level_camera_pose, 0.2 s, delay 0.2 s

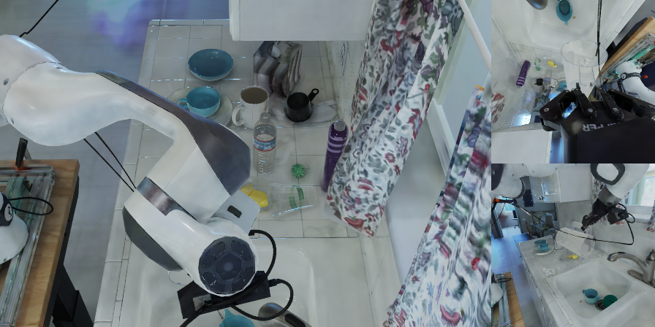R -90 812 564, -17 74 65, -97 0 -26, 30. Camera 1174, -1 75 66, 100 1 0
R478703391483574565403500474030

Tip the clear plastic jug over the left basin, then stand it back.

R479704385482568571403500475000
